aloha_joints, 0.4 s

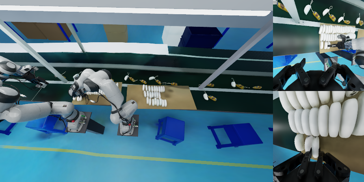R joints 43 38 23 -111 15 158 47, 253 343 34, -17 35 -92, -4 -94 -35, 27. L joints 3 -28 46 -131 8 98 41, 250 579 305, 0 -31 -95, 0 -95 31, 90. Camera -237 -406 1084, 51 3 -86, 6 -100 0
[0.048, -0.490, 0.808, -2.287, 0.137, 1.705, 0.712, 1.00, 0.743, 0.659, 0.407, -1.930, 0.254, 2.759, 0.819, 0.30]

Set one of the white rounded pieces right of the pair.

[0.048, -0.490, 0.808, -2.287, 0.137, 1.705, 0.712, 1.00, 0.740, 0.647, 0.409, -1.943, 0.256, 2.757, 0.818, 0.00]
